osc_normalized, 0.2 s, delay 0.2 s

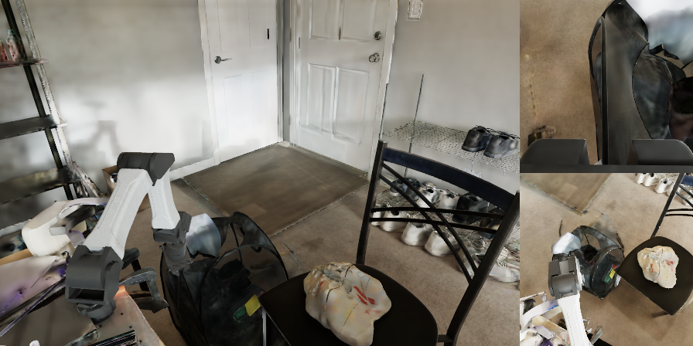R 298 292 -236, 16 52 -84, 96 -26 2, 7. Camera -71 -559 564, 59 68 -44, 74 -67 -4

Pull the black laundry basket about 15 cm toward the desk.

[0.010, 0.009, 0.022, 0.000, -0.009, -0.006, -0.27]
